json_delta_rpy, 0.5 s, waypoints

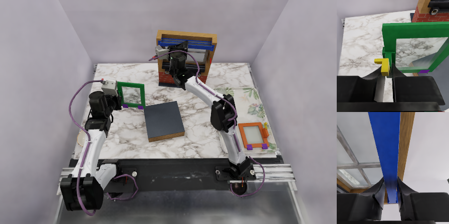R 592 -57 328, 99 -12 4, -3 0 100, 21. L 340 286 216, 93 -16 -33, -17 -99 1, 12. Camera -167 47 949, 50 -1 -87, -2 -100 0

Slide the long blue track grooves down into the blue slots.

{"right": {"position": {"x": -14.5, "y": 2.2, "z": 0.4}, "rotation": {"roll": 0.3, "pitch": 0.4, "yaw": 0.0}, "grip": 0.01}, "left": {"grip": 0.00}}
